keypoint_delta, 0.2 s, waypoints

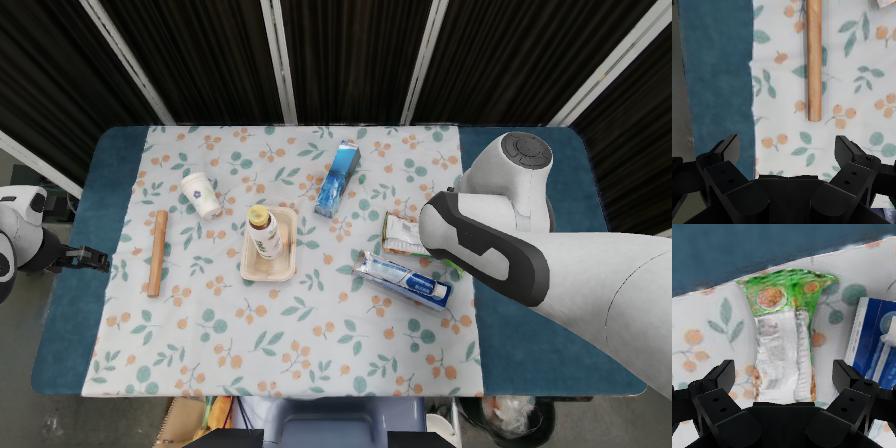R 237 748 273, -6 100 2, -29 0 -96, 85. L -492 672 168, 0 100 0, 100 0 1, 85. Camera 864, -1 93 36, 100 1 0

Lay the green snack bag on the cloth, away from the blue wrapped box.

R501490499498500500498499500 L500500500504500500495500500
